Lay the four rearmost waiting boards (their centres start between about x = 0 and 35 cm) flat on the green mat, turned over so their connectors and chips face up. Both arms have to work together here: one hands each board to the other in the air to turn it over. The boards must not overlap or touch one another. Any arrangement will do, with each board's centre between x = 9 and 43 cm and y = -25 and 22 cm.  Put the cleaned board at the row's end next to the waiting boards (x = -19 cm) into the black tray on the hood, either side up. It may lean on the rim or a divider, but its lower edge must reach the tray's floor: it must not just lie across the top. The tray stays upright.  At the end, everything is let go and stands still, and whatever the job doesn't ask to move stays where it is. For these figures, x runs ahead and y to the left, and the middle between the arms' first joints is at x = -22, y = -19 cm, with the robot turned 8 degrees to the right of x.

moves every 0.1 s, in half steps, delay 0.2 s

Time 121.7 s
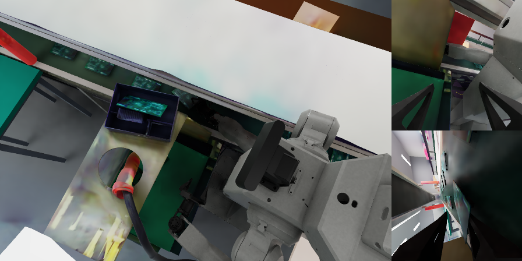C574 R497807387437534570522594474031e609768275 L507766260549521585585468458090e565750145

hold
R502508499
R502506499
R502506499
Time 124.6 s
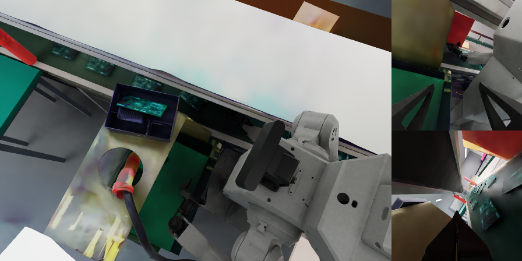C574 R540782369425466556505583556000e645754264 L507766260549521585585468458090e565750145

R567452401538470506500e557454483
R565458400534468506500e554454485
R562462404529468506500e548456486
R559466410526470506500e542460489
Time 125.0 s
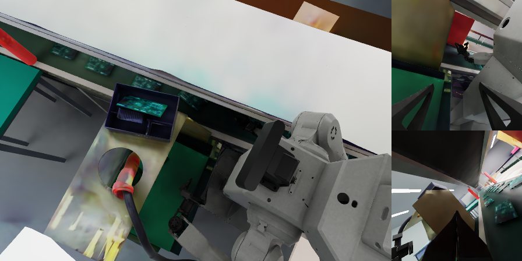C574 R553774350418452530489565575000e657746261 L507766260549521585585468458090e565750145

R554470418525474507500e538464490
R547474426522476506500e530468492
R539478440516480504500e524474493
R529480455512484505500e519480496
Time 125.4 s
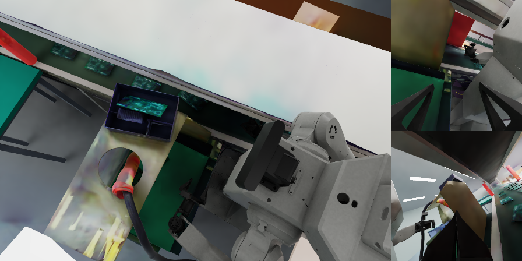C574 R564769334415447506473552581000e665739259 L507766260549521585585468458090e565750145

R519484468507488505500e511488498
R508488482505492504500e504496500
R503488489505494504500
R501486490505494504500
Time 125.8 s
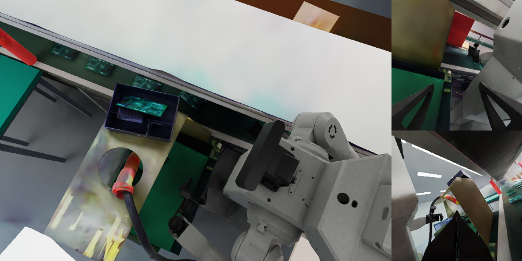C574 R569768328415447498468548582000e668735258 L507766260549521585585468458090e565750145

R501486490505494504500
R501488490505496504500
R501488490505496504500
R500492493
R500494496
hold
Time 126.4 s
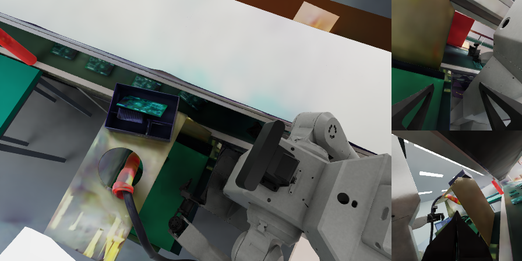C574 R569767327416446495466546582000e668735258 L507766260549521585585468458090e565750145

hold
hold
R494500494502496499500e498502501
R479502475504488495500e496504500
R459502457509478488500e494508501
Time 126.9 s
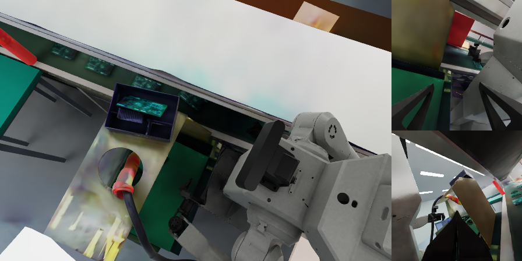C574 R569767327416446494465545582000e668735258 L507766260549521585585468458090e565750145

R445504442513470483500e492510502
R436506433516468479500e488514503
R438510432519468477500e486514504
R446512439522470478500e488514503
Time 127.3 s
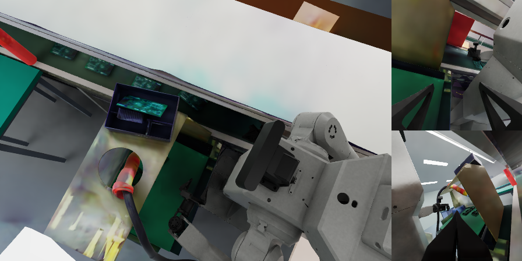C574 R562768317413457475456543579000e668736258 L507766260549521585585468458090e565750145

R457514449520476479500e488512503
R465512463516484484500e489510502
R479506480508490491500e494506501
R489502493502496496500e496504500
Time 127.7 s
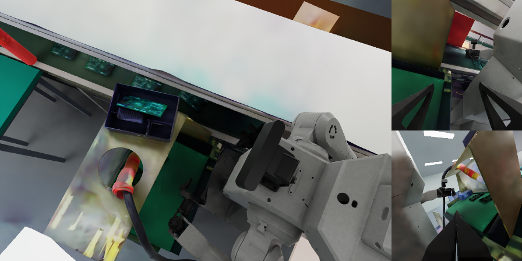C574 R552772304415477452447539575000e665738259 L507766260549521585585468458090e565750145

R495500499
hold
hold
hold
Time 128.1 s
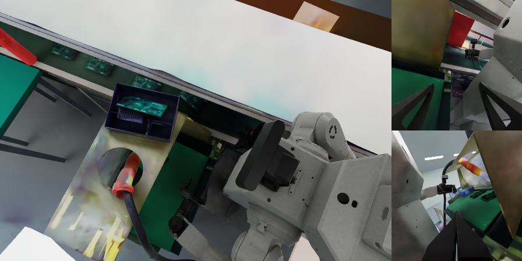C574 R550772303416481449446539575000e665739259 L507766260549521585585468458090e565750145

hold
R497500499500500500540
R498500501500500500540
R498500501500500500540
R498500501500500500540
R500500500500500500540
R500500500500500500532
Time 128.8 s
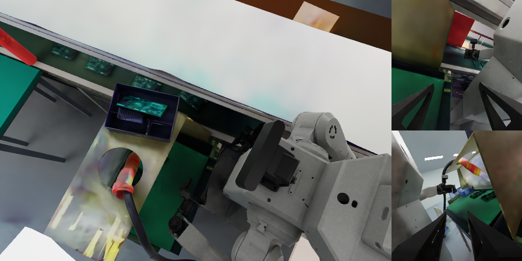C574 R550772302416481449446539575050e665739259 L507766260549521585585468458090e565750145

R500500500500500500516
R500500500500500500505
hold
hold
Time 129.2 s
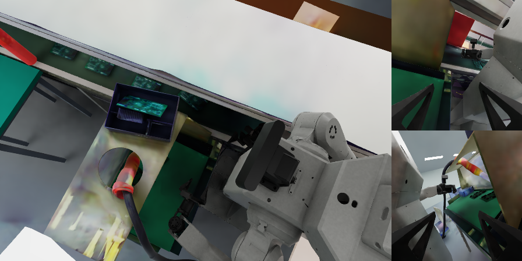C574 R550772303416481449446539575089e665739259 L507766260549521585585468458090e565750145

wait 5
R496498505500502500500e499500498
R488496519496510500500e495504499
R475494537492518502500e488510500
R463492556489526502500e482516501
R454494575485534502500e476520502
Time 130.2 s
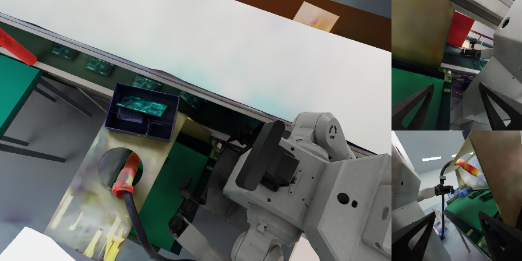C574 R548772305414480453449540576089e664739259 L507766260549521585585468458090e565750145

R451492591480540502500e471524503
R451496603478542501500e467526503
R454498612473546502500e463528503
R457506622468548500500e458530503
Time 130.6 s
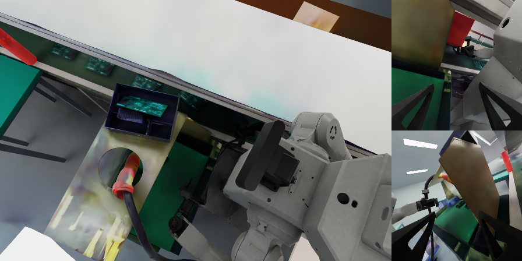C574 R539771321405476480470549582089e660743259 L507766260549521585585468458090e565750145

R466514624462548499500e455532503
R471524621460546498500e454532504
R476532618457544497500e452532505
R480542609454542497500e450530506
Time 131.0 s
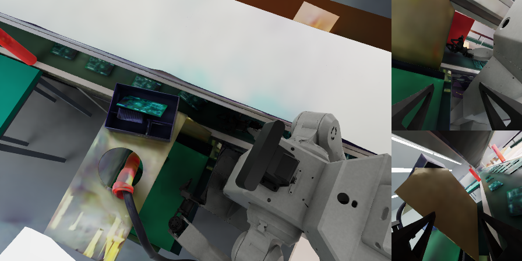C574 R531773346405477520498570572089e652749260 L507766260549521585585468458090e565750145

R484550597452538498500e450528506
R486556580452532498500e450526506
R485562566451528496500e450524506
R483560551451524496500e453522506
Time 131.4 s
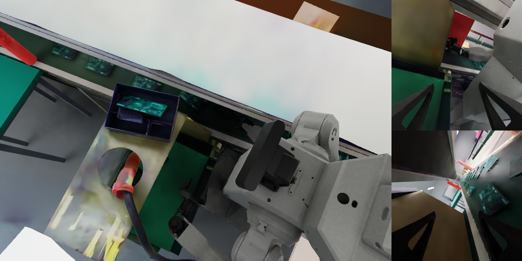C574 R528784367415494552519589541089e643754261 L507766260549521585585468458090e565750145

R481558534453518499500e455520505
R481554523458514499500e459518505
R480550514462512499500e464514505
R481538507467508498500e468512505
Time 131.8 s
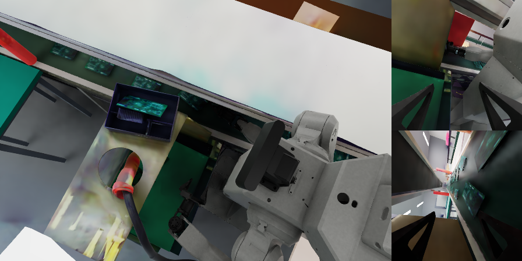C574 R524797376425517563526597504089e634758262 L507766260549521585585468458090e565750145

R482530501474504499500e474510503
R487520501482504501500e480506502
R495514503488504500500e488504500
R501506502e496502500
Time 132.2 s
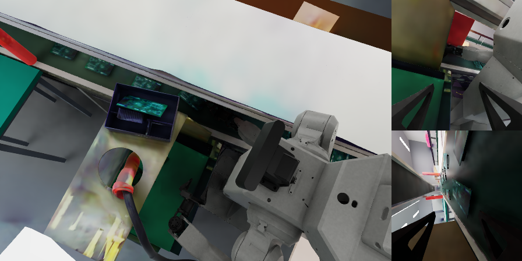C574 R521805377428532561527595482089e628761263 L507766260549521585585468458090e565750145

hold
R504500502
R504500502
R504500502
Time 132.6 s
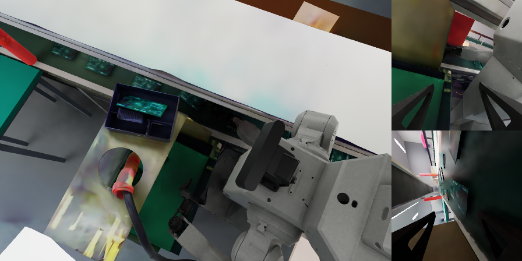C574 R520807377428535561527594478089e627761263 L507766260549521585585468458090e565750145

R504500502
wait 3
R496500505e498502504
R485502513e485508511
R471502526e468516521
R455500538e452522528
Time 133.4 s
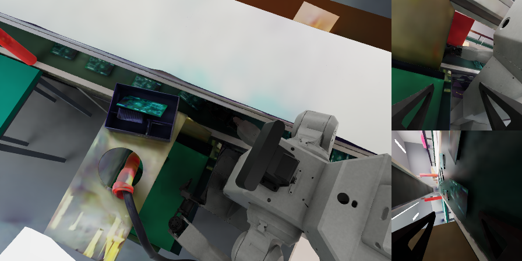C574 R520807377429535561527594477089e626761264 L507766260549521585585468458090e565750145

R445496545e444524535
R443496545e442522536
R448494542e446518534
R457494534e456514528
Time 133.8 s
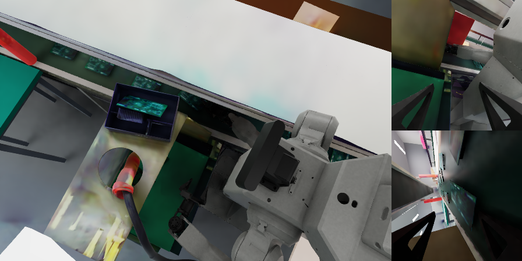C574 R512808384429535561526594477089e618765269 L507766260549521585585468458090e565750145

R472494523e472508519
R485496511e486504508
R496498505
hold
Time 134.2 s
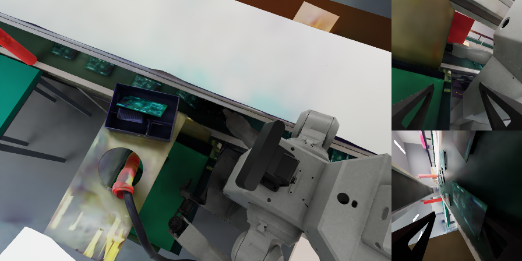C574 R505807390429535561526594477089e611767273 L507766260549521585585468458090e565750145

hold
hold
R500500500500498500460
R500500500500500500460
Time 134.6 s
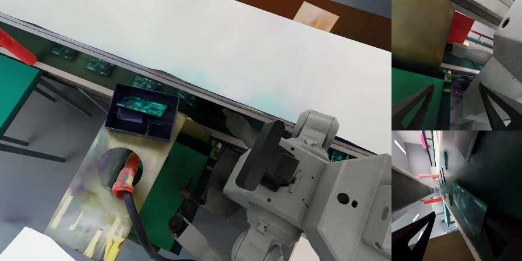C574 R505807390429535561526594477089e610767273 L507766260549521585585468458090e565750145

R500500500501500502460
R500500500501500502460
R501498502500500500462
R500498500500500500478
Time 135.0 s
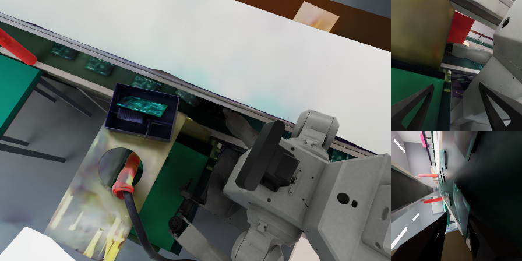C574 R505807390428535561526594477030e610767273 L507766260549521585585468458090e565750145

hold
R502508496
R501506497
R502506499
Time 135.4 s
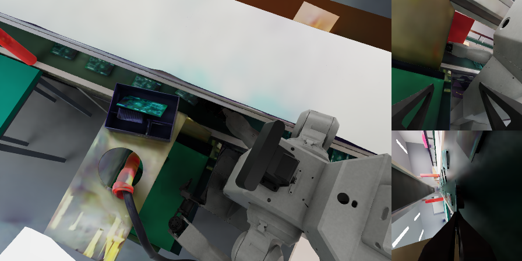C574 R505806391428533561525594478003e610767273 L507766260549521585585468458090e565750145

R500506500
R502506499
R501506497
R501504497
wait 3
R503502501e502500499
R513500502504500500498e508498498
R525494504513502502498e519496493
R541488506521504504498e532494491
R556480505526504506498e546490487
R565472504531502505498e552488486
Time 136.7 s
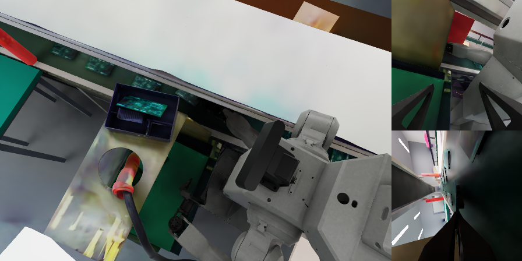C574 R506806390428530562525595483002e612767273 L507766260549521585585468458090e565750145

R569458499537500508498e555484484
R569446492541498511498e562482483
R570438480544492512498e566478482
R571434468547488510498e570474480
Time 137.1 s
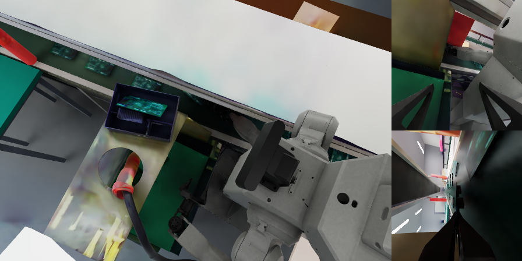C574 R519804390428516568524597502002e622764270 L507766260549521585585468458090e565750145

R576432456550486510498e574470480
R574432441548482511498e574466480
R571434427547476510498e574462480
R569434416547474510498e572460481
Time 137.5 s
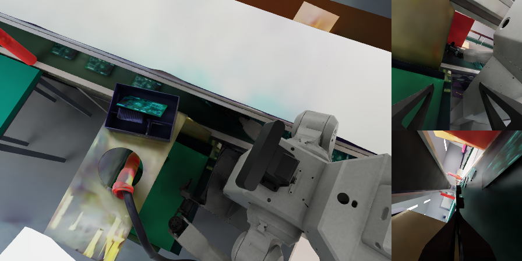C574 R533794383423491563517592534002e635759266 L507766260549521585585468458090e565750145

R568436405545470511498e571458482
R565444397543466510498e567456484
R565450393540464509498e564454486
R565454393536464507498e559454486
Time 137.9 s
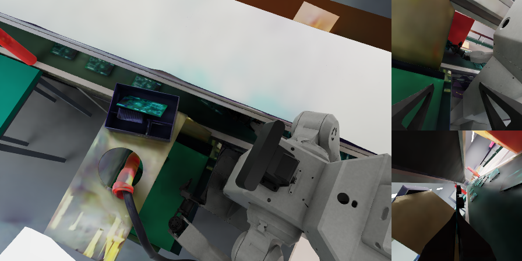C574 R547784366414471541504577563002e648752262 L507766260549521585585468458090e565750145

R566458395534464506498e555454487
R564462398527464507498e550458490
R558468409523466508498e542462492
R551472420520470507498e535468493
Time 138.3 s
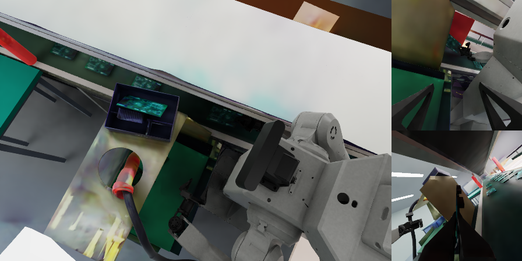C574 R559779345408463511485560578002e659744260 L507766260549521585585468458090e565750145

R544474435517474506498e528472496
R534476450511480507498e521480497
R521478469508486507498e513488499
R509482483506492506498e506494499
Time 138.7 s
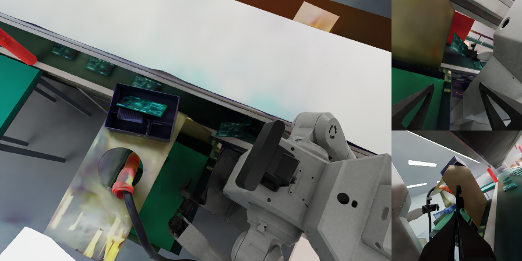C574 R569777331408462490471551581002e666738258 L507766260549521585585468458090e565750145

R502480492503496505498
R500480493501496506498
R500480493502496508498
R500482496502496508498
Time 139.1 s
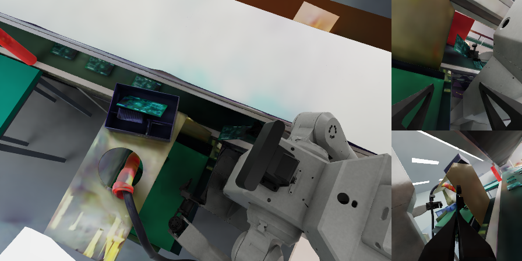C574 R571776328408463487468550581002e667736258 L507766260549521585585468458090e565750145

R501482495501496506498
R500486496
R501490497
R502496499
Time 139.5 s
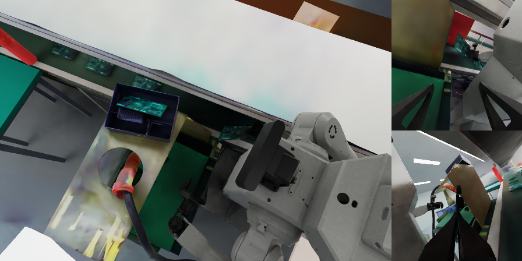C574 R571775328409461486467549581002e667736258 L507766260549521585585468458090e565750145

hold
hold
R489500488503494498498e498502501
R459500457508482493498e496504500
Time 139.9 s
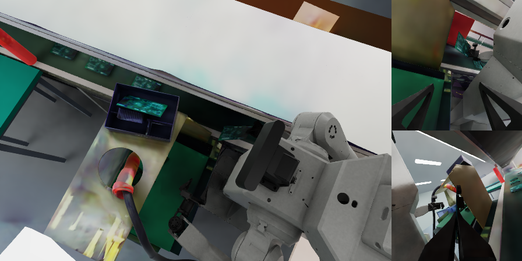C574 R571774328409460485466548581002e667736258 L507766260549521585585468458090e565750145

R428498419515468487498e491508501
R410494397520462483498e489510502
R415490401525462483498e488512503
R435492420524470486498e489510502
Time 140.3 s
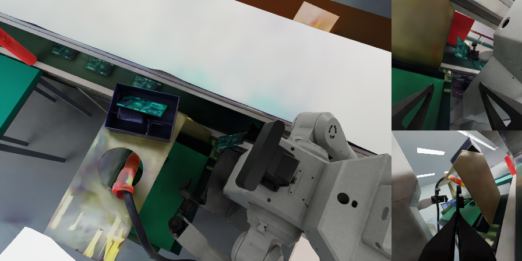C574 R562775316410470468457545578002e667737258 L507766260549521585585468458090e565750145

R460494451517482493498e492508502
R484496484505494497498e497504502
R496500498
hold
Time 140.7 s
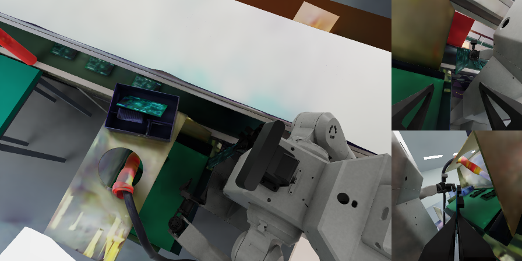C574 R551774302416482449446539575002e665738258 L507766260549521585585468458090e565750145

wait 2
L505500529497514499500
L513500557496530498500
L504498551498526501500e408524516
L500500551497528502500e395522519
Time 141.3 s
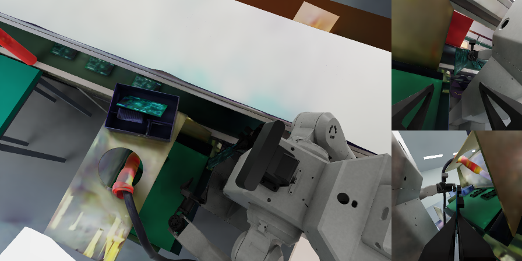C574 R551774302416482449446539575002e665739258 L510766263554520582582466454090e562751146

L511506554496534500500
L526508561496538498500
L525504559497534499500e392518542
L518504547498528501500e400506528
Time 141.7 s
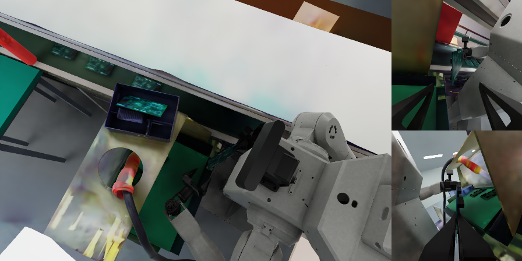C574 R551774302416483449446539575002e665739258 L514767272570520569570464439090e545756151

L516506532497520502500e423498515
L508506521498510504500
L509504516
L514506513499504498500
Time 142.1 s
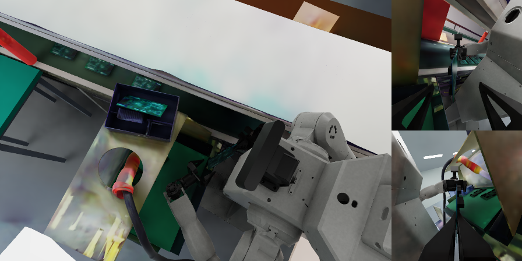C574 R551774302416483449446539575002e665739258 L519768281581521556559463428090e531758157

L513506511e468492497
L509504511498504501500e463490496
L501502506
L498502508500502504500
